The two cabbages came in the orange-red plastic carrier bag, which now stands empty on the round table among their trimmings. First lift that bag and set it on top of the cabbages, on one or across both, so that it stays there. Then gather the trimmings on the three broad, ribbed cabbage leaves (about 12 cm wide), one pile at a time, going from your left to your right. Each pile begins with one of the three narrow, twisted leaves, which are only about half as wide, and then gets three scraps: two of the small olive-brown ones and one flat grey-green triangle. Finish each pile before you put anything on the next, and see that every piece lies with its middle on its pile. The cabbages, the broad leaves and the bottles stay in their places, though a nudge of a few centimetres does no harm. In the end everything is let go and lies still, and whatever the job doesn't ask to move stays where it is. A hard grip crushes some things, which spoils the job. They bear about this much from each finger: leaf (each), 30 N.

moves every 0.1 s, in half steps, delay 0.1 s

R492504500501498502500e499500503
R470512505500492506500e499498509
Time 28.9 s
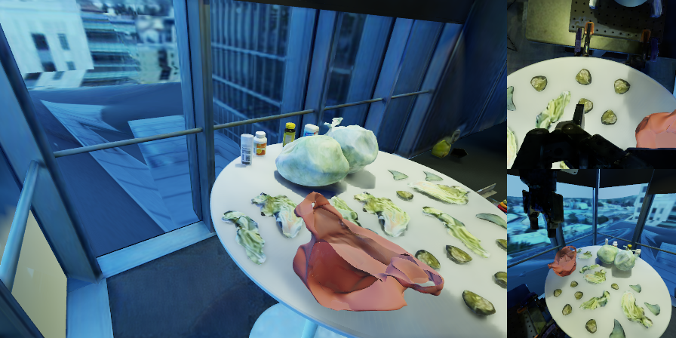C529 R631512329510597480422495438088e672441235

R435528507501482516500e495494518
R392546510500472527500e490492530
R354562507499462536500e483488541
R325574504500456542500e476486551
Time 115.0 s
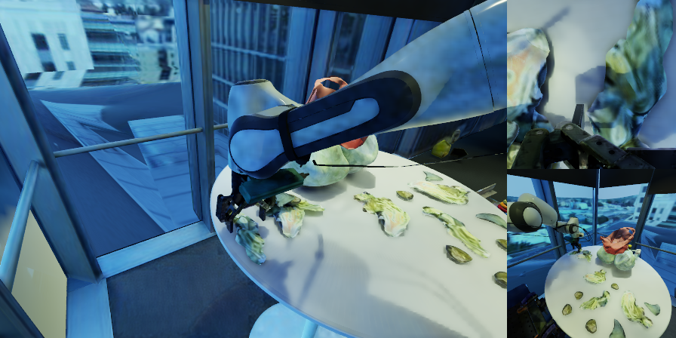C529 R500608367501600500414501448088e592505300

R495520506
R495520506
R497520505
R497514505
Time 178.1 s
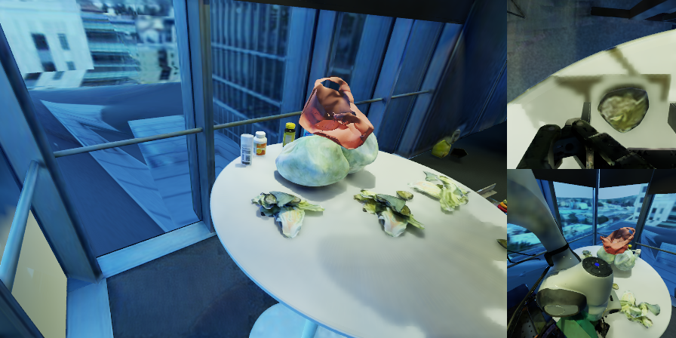C529 R667606358501600497420499441075e654448296

R501502502507496502500
R500502500504496501500
hold
hold
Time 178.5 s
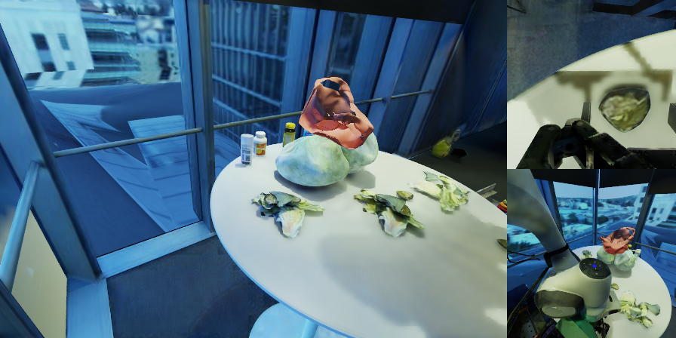C529 R668607358501600499421500439075e654448296

hold
hold
hold
hold
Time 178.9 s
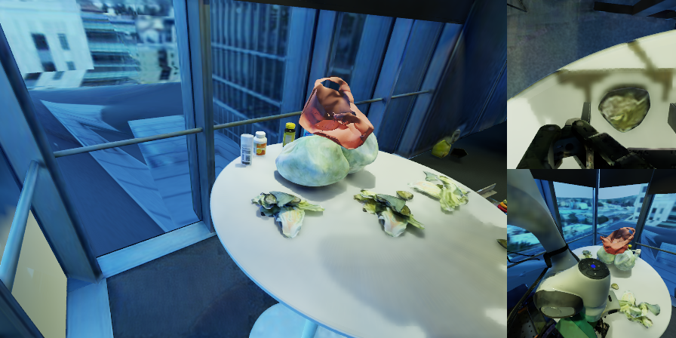C529 R667607359500600500421500439075e654448296

R503508501
R503516503
R503524503
R503528503
R503526503
R502522506
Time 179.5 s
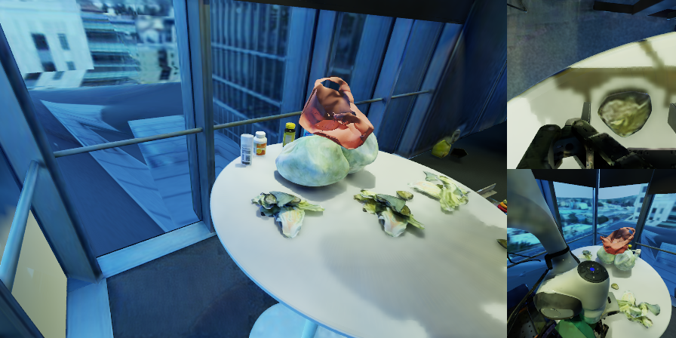C529 R668609358500600500421500439075e654449298

R502514508
R501510510
R502506512
R502504512
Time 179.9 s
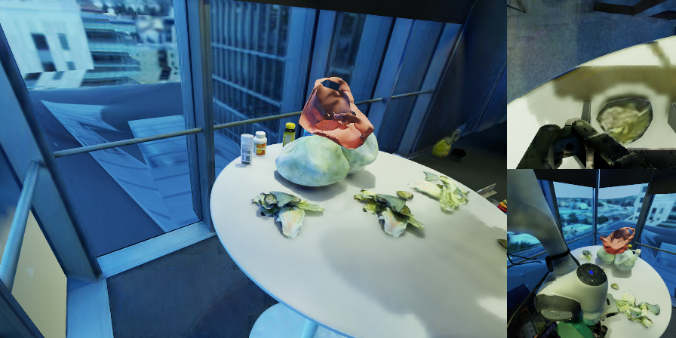C529 R668611357500600500421500439075e654450299

R502504512500500500478
R502502512500500500478
R501502510500500500481
R500502508500500500492
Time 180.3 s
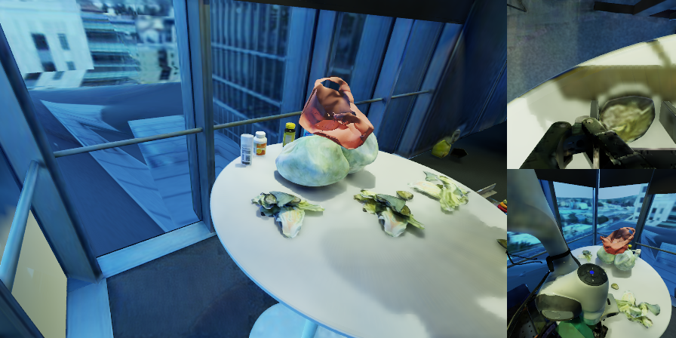C529 R668611358501600500421501439053e654450299

R499490504
R500480500
R498452507
R498426513
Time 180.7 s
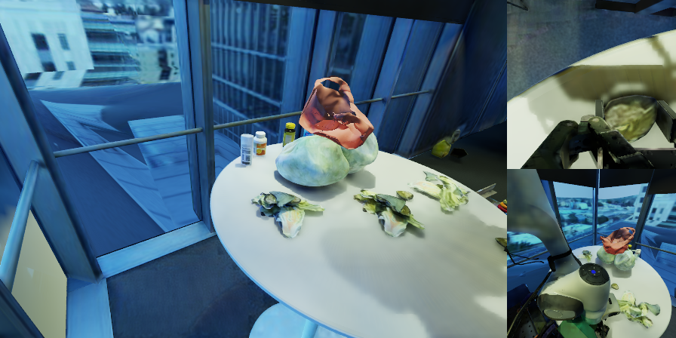C529 R668610360501600501421501439054e654450299

R494416535
R489414554
R487422567
R491446545
